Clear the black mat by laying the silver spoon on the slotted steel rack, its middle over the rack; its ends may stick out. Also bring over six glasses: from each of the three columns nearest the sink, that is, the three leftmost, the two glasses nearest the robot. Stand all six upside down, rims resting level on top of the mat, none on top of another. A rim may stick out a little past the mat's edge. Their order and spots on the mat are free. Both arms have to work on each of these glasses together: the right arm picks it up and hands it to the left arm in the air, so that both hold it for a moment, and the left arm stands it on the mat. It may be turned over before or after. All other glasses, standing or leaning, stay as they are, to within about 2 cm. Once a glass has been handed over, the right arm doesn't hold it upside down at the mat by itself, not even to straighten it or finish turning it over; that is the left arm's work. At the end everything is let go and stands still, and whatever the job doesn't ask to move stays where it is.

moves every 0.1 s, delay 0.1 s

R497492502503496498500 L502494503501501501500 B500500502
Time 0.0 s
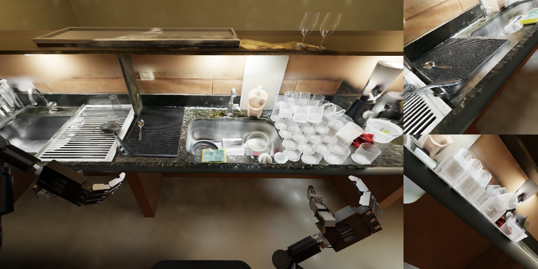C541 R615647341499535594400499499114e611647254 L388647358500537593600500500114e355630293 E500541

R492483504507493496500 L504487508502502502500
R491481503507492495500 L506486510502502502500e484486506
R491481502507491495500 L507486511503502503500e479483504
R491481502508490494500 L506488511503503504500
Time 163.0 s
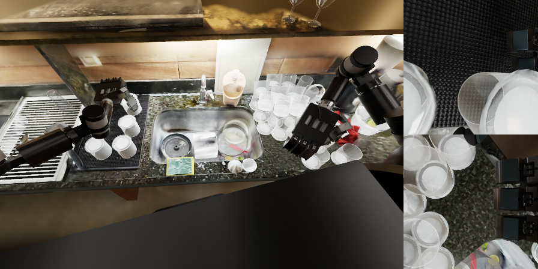C557 R611655334532591527591463520034e654608317 L409668403514599494426515566057e368603292 E486557

R506504499 L500506500
R505504499500499499500 L501505500
R505503499e505494501 L501505500
R505503499500498500500e506492501 L501505500
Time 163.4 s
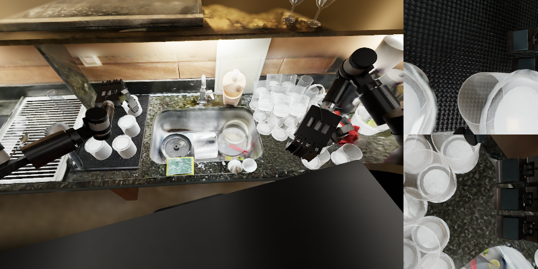C557 R614657334532591528590462522034e655607316 L409671403514599494426514566057e369604292 E486557

R505503500 L500504500
R504503499 L500504500
R504502499 L500504500
R503502500 L501503500
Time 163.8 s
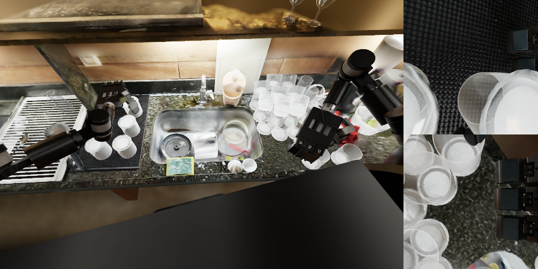C557 R615658333531591528589462524034e657605316 L409673403514599494426514566057e370605292 E486557

R503502500500499500500 L501503500
R503502499 L500503501
R502502500 L500503500
R502502500 L501502500
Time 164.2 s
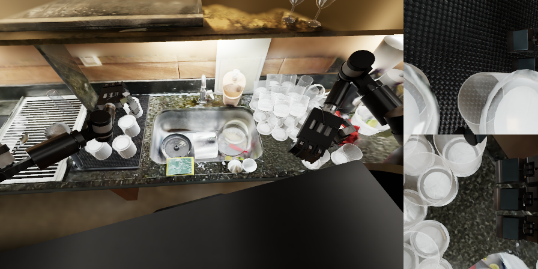C557 R616659333531591528589462524034e657605316 L409674403514599494426514566057e371606292 E486557

R502502499 L501502500
R503501499500499500500e504495501 L500502500
R502501500e504495502
R502501500 L501502500
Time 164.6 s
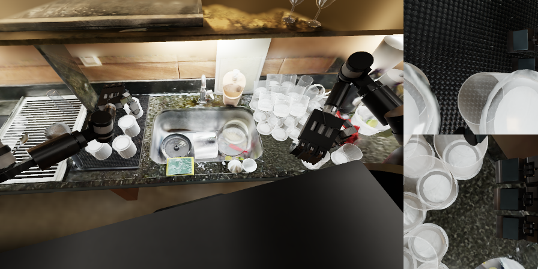C557 R618660333531591528589462525034e658604316 L410675403514599494426514566057e372606292 E486557

R502501500 L500502500
R502501500 L500502500
R502502500500499500500 L500502500
R503502500 L501502500
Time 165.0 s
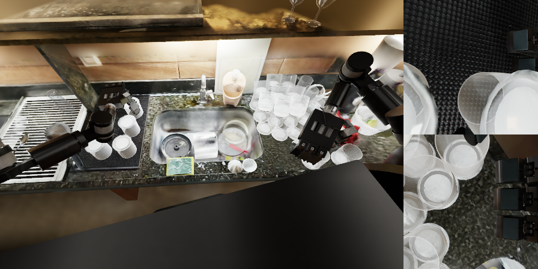C557 R618660333531591529589462525034e658603316 L410675404514599494426514566057e372606292 E486557

R502501499 L500502500
R501501499 L500502500
hold
hold
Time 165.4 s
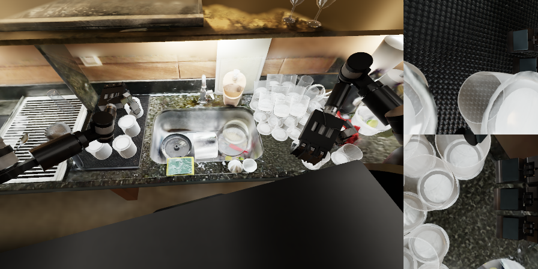C557 R618661333530591529589462526034e658604316 L410675404515599495426515566057e373606292 E486557

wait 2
R502505499500499499500
R504510498
R504512498
R503513498
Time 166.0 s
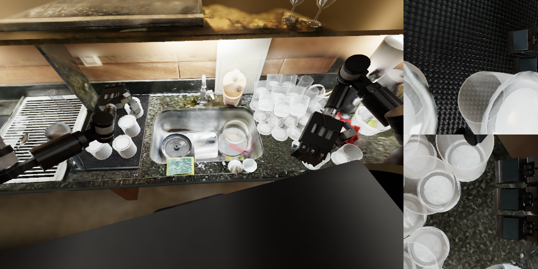C557 R620664333531590529588461526034e658604316 L410675404515599495426515566057e373606292 E486557

R501513498
R501512499
R500512500
R500513500
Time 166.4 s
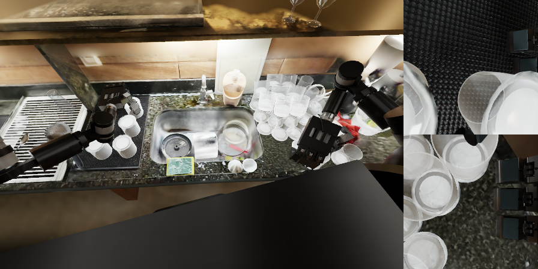C557 R621669332531590529588461527034e658605315 L410675404515599495426515566057e373606292 E486557

R500513499
R500513499e499501501
R500513500
R500513501
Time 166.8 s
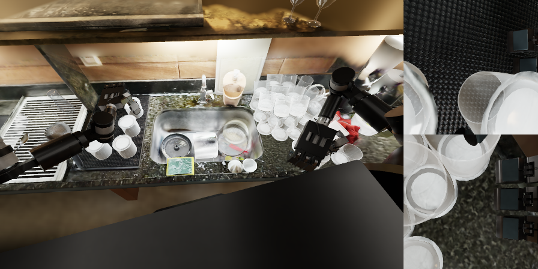C557 R621675332531590529588461527034e656607315 L410675404515599495426515566057e373606292 E486557

R501513500
R500512500
R500512500
R500513500
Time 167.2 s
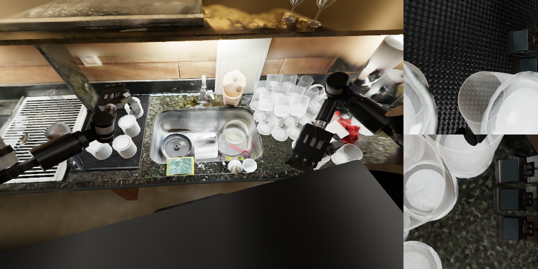C557 R621681332531590529588461527034e654609315 L410675404515599495426515566057e373606292 E486557

R500507500
hold
R500500501500499500468
R500500503500499500468
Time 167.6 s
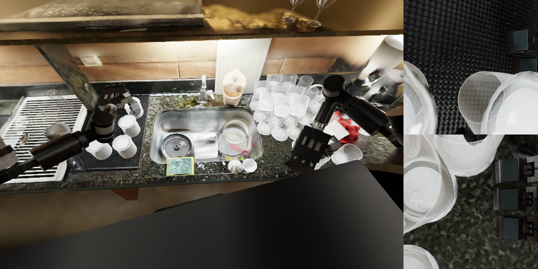C557 R621683332531590529588461527017e653611316 L410675404515599495426515566057e373606292 E486557

R500500503
R500500503
R500500502
hold
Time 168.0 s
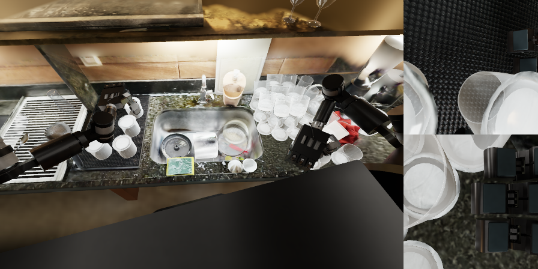C557 R620683334531590530588461527000e652611316 L410675404515599495426515566057e373606292 E486557

hold
hold
R500492499
R499485498
R498483497
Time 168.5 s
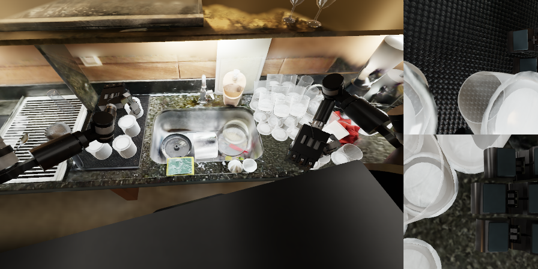C557 R620682333531591530588461527000e653611316 L410675404515599495426515566057e373606292 E486557

R499483497e512488499
R493473498e512486500
R487463498
R474466502501501501500
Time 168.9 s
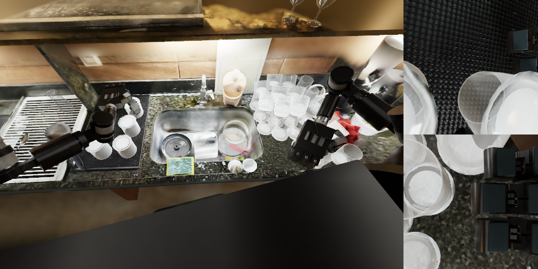C557 R618671331531591529588461528000e656607317 L410675404515599495426515566057e373606292 E486557

R464471506
R459473508500504501500
R459475508500506501500
R460476508500507501500
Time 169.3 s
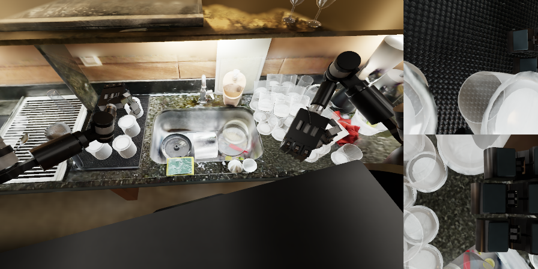C557 R604658334533590527589460523000e652608321 L410675404515599495426515566057e373606292 E486557

R460475508500507500500
R459475509500506500500
R459475509500506501500
R460475508500507501500
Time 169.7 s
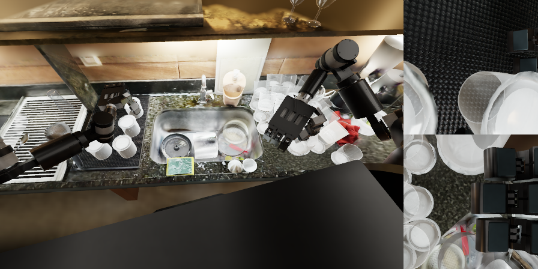C557 R586648337537590523591460514000e643611327 L410676404515599495426515566057e373606292 E486557

R460475508500507500500
R459475508500506500500
R458474509501507501500
R458474509500507500500
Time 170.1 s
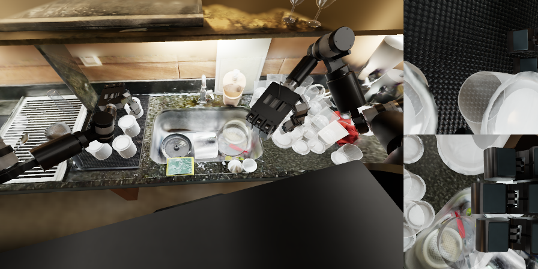C557 R569637341539590518592460504000e631612335 L410676404515599495426515566057e373606292 E486557

R457474508500507500500
R469484506501505501500
R482495504
R487499503500502500500
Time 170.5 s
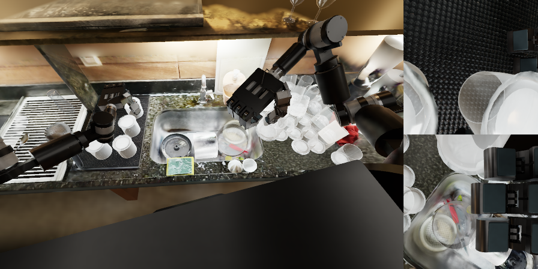C557 R554628344539591515592461496000e620612341 L410676404515599495426515566057e373606292 E486557

R486498502
R486498502499502499500
R488498502
R488498503500502500500
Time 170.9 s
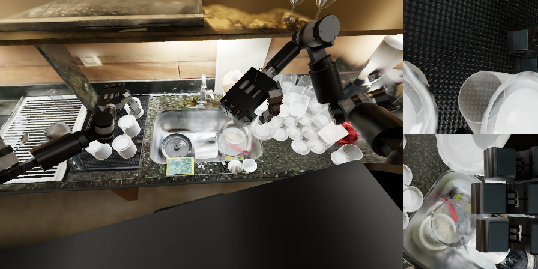C557 R549628345541590513591460494000e616612343 L410676404515599495426515566057e373606292 E486557

R486499503
R486500503500502500500e484504499
R486500502500503500500e483505498
R486500502
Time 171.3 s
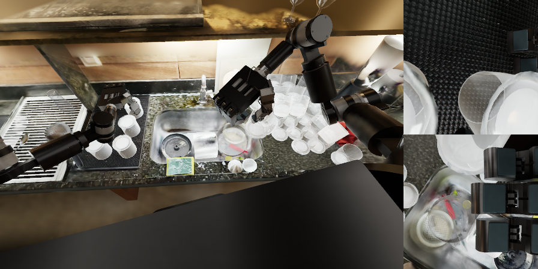C557 R542628346541590512591460490000e611612343 L410676404515599495426515566057e373606292 E486557

R487499502500502500500
R487499502
R486500503500502500500
R486500503
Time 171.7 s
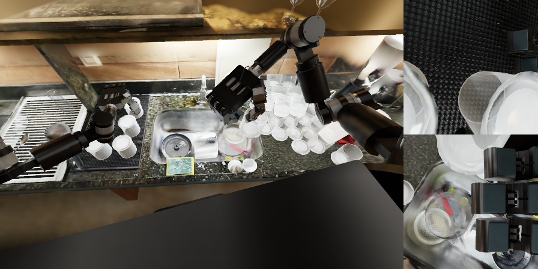C557 R537628347542590511591459488000e606613344 L410676404515599495426515566057e373606292 E486557

R487499502500502500500e484503498
R486499502500503500500e484503498
R487500502
R487500503499502500500
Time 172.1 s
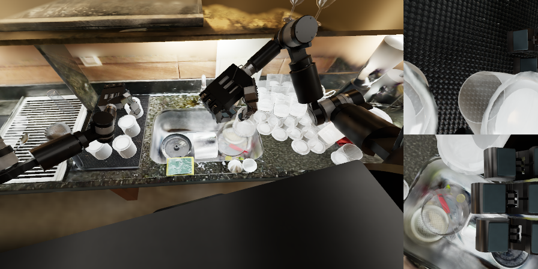C557 R531628348542590509590459485000e600613344 L410676404515599495426515566057e373606292 E486557

R486500502
R486500502500502500500
R486499503
R487499503500502500500e484501498
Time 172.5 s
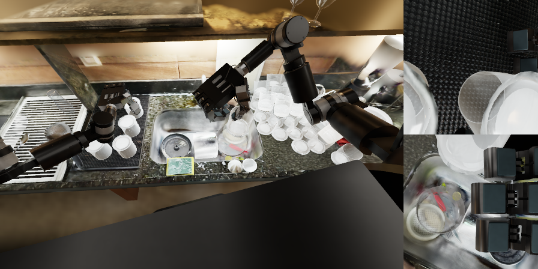C557 R525628350543590507590459483000e596613344 L410676404515599495426515566057e373606292 E486557

R487499502500503500500e483502496
R486500501
R486500502500502500500
R487500503
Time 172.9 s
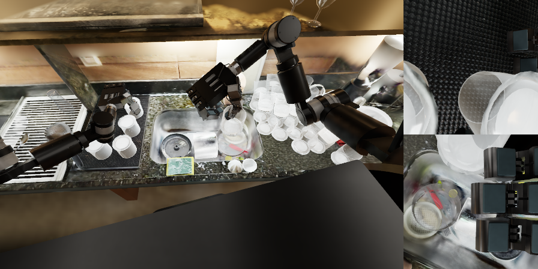C557 R520628351543590506589459480000e590613343 L410676404515599495426515566057e373606292 E486557

R487500503500502500500
R486499502499502499500
R487499502499502500500e484499497
R487498502500502500500e484500496
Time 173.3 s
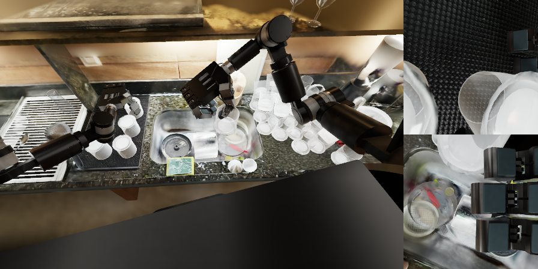C557 R514628352543590504588459478000e586612344 L410676404515599495426515566057e373606292 E486557

R487497502500502500500
R486496502500502500500
R486496502500502500500
R487496502500502500500
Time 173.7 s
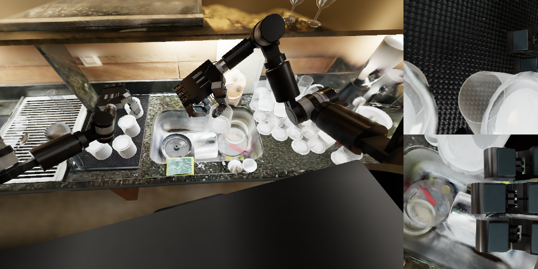C557 R508627353544590503587458475000e581611343 L410676404515599495426515566057e373606292 E486557

R487496503500502500500
R488497502500502500500e485497496
R476487504499504499500e475490498
R463477506499507499500
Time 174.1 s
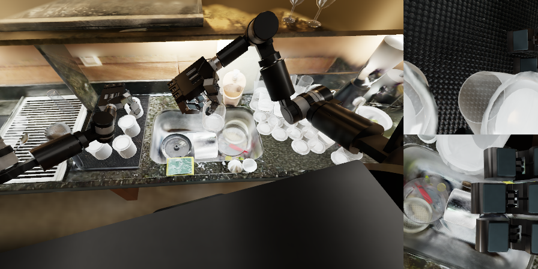C557 R502625354544590501586458472000e575608343 L410676404515599495426515566057e373606292 E486557

R458473507500505500500
R458473508
R477484504
R494494500
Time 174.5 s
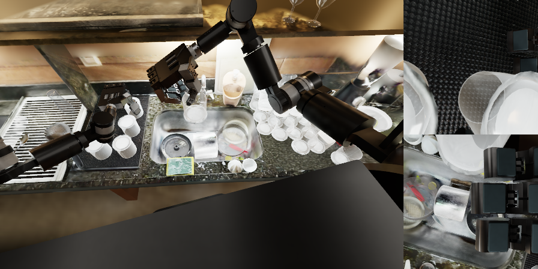C557 R486615357544590498585458468000e563598345 L410676404515599495426515566057e373606292 E486557

hold
hold
hold
hold
L501500500500500500540
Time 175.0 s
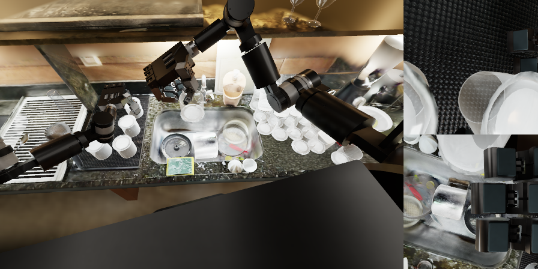C557 R485615357544590498585458467000e562597345 L410676404515599495426515566057e373606292 E486557

L501500500500500500540
L501499499500500500517
L502499499500500500506
L501500499
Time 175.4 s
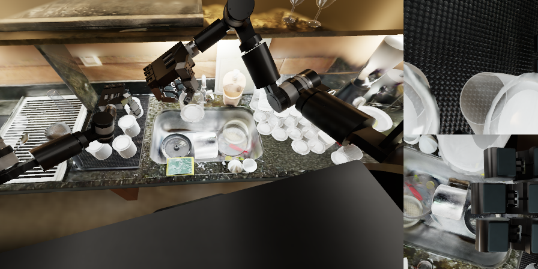C557 R485615357544590498585458467000e562597345 L410676404514599494426515566101e373606292 E486557

hold
L501478500
L501456500
L509448495502502492500
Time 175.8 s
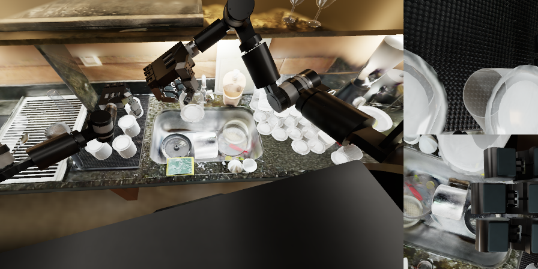C557 R485615357544590498585458467000e562597345 L412671402514599493427515567101e370605292 E486557

L514450490503503486500
L520462484503503484500
L525474481502503483500
L527478479502504483500
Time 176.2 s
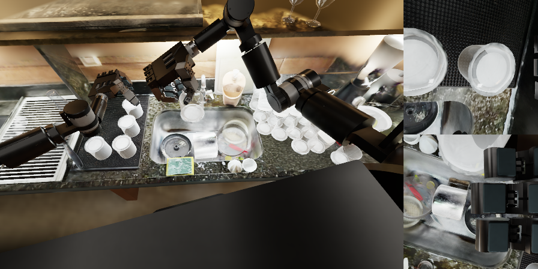C557 R485615357544590498585458467000e562597345 L419651398533594496434526570101e358599290 E486557

L527478479502504483500
L528478479502504483514
L528477479501504482514
L529477478500504482500
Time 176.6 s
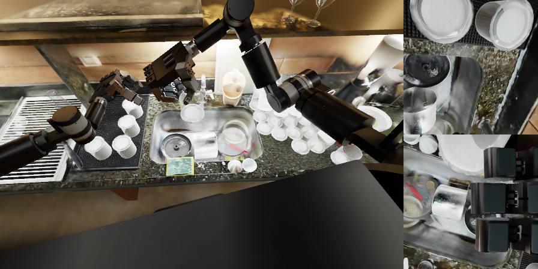C557 R485615357544590498585458467000e562597345 L432641388558582496448540575113e353601286 E486557

L529478478500504483500
L530477478500504482500
L530477479500504482500e501513491
L524482482500504483500
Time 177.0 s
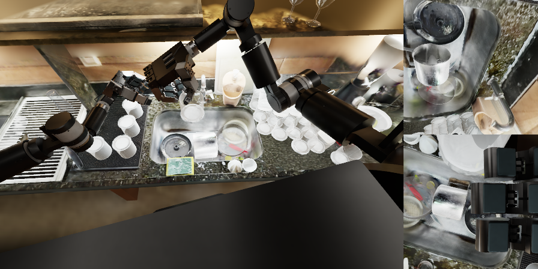C557 R485615357544590498585458467000e562597345 L444631379578563492465553577114e352604283 E486557

L520486485499505482500
L514491489499505482500
L510495492498504483500
L510498492498504484500
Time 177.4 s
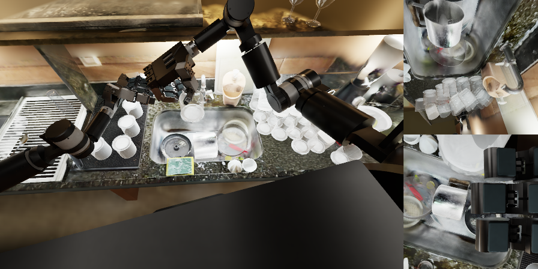C557 R485615357544590498585458467000e562597345 L452625373591538485487561578114e352609279 E486557

L510498492498505483500
L511500492497505483500
L511502492496505483500
L511503492496505483500
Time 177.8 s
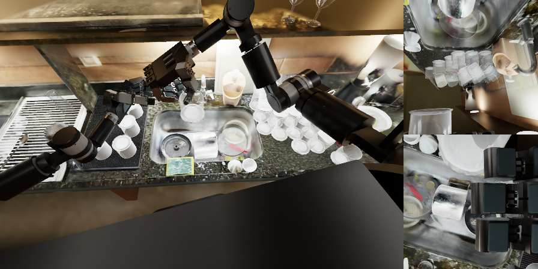C557 R485615357544590498585458467000e562597345 L456624370597512478509565576114e354615274 E486557

L511503492497505483500
L511504492496505483500
L511506492495505484500
L511506492495505484500
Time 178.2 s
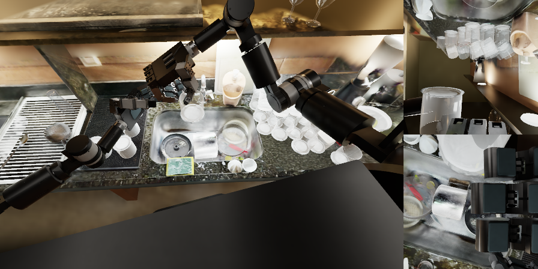C557 R485615357544590498585458467000e562597345 L460625367594484471532564570114e361623268 E486557

L511505492495505483500e530524478
L511506491494505483500e536525475
L512507491494505484500
L512507492494505485500
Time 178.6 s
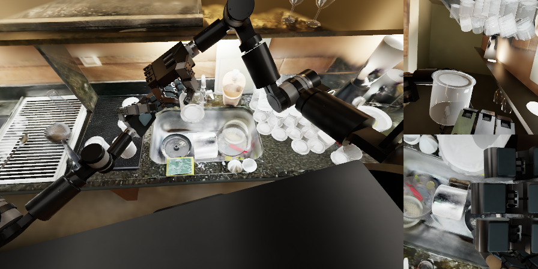C557 R485615357544590498585458467000e561597344 L464626364584457467554557562114e374633259 E486557

L512508491493505485500
L512508492493505484500
Re502505501 L510508493493505484500e558510479
Re514500507 L510507493493505483500e556498481
